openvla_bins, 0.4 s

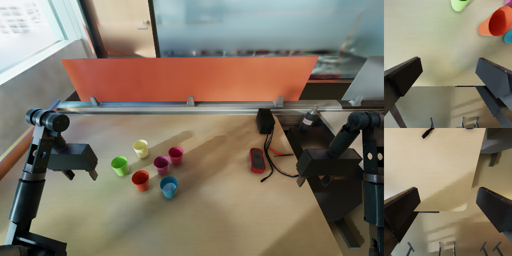R 431 194 656, 2 75 66, 100 -1 -1, 80. L -403 176 675, 1 73 69, 100 1 -3, 80. Base. Camera 809, -1 -74 -67

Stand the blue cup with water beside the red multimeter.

128 128 128 128 128 128 255 128 128 128 128 128 128 255 143 125 128
